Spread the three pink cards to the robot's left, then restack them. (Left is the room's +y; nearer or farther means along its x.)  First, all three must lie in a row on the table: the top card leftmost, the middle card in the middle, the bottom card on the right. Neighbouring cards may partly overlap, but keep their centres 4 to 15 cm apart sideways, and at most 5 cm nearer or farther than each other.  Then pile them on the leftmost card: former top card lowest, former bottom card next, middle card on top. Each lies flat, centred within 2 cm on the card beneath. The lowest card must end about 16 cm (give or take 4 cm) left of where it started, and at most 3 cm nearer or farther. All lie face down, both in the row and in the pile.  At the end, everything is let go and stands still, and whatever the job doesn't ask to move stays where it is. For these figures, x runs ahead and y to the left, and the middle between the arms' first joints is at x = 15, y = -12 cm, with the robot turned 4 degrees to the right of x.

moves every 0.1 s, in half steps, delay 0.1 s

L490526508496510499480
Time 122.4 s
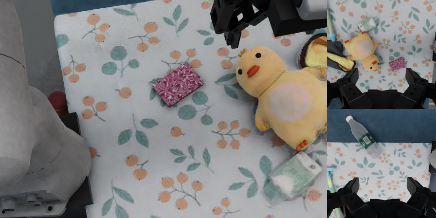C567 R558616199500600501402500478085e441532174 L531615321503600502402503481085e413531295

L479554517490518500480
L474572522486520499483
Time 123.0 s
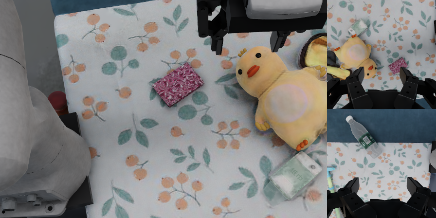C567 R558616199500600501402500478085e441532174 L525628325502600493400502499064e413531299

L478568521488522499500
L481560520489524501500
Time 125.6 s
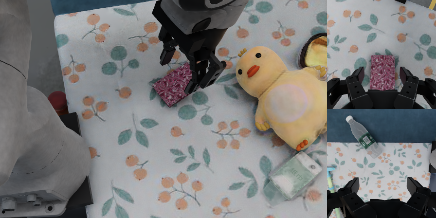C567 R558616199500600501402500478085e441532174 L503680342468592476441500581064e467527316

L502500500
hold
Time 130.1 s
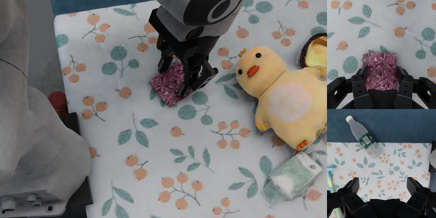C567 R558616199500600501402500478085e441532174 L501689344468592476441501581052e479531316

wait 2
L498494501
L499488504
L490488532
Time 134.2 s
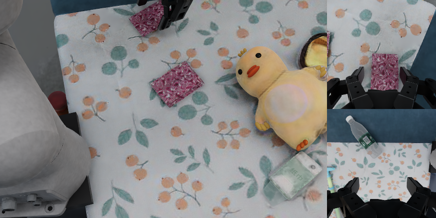C567 R558616199500600501402500478085e441532174 L492686378468592476441501581065e477534332

L519498439
L517498442
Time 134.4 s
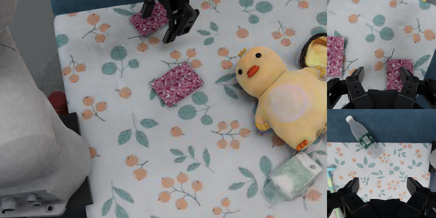C567 R558616199500600501402500478085e441532174 L494686371468592476441501581065e476533328

L519500433
L514500454
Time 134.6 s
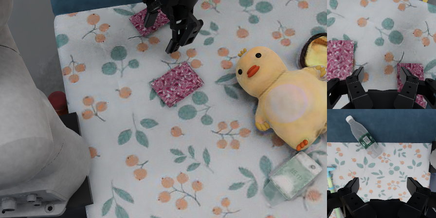C567 R558616199500600501402500478085e441532174 L496686364467591476441501581065e475532326

L513500456
L515500450
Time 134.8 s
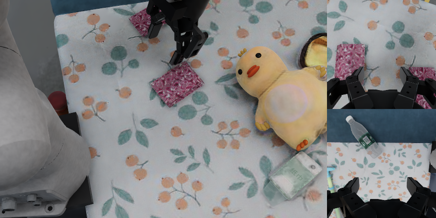C567 R558616199500600501402500478085e441532174 L497686360468592476441500581065e474531324

L520500437
L515500456
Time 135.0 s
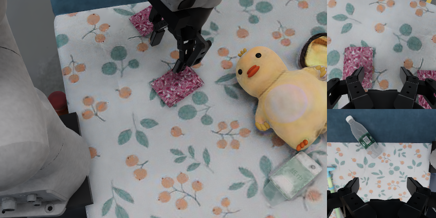C567 R558616199500600501402500478085e441532174 L499686354467591476442500581065e474530323

L509504473
L506506475
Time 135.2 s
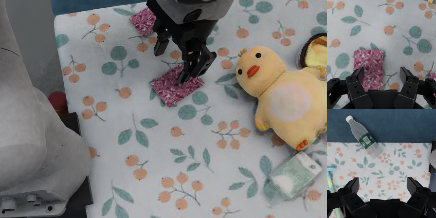C567 R558616199500600501402500478085e441532174 L500686350468592476441500581065e474530321

L508508469
L508508477
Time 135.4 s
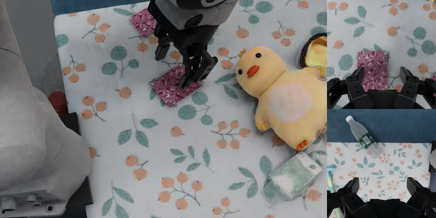C567 R558616199500600501402500478085e441532174 L501687347468592476441500581065e474530321

L506506485
L503506486
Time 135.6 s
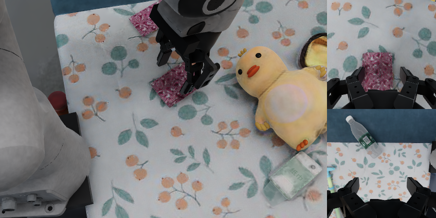C567 R558616199500600501402500478085e441532174 L502687345468592476441500581065e475530320

L504504484
L502510492
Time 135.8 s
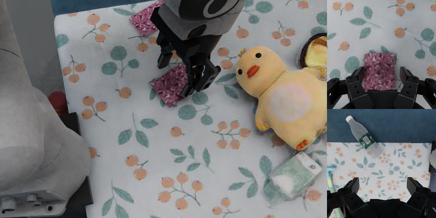C567 R558616199500600501402500478085e441532174 L502688343468592476441500581065e475530320

L500514498
L500514500
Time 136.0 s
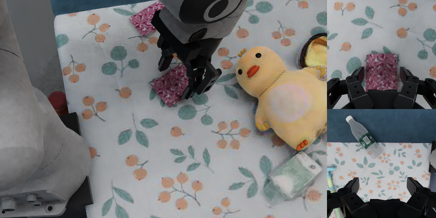C567 R558616199500600501402500478085e441532174 L502688343468592476441500581065e476530320

L502506500
hold
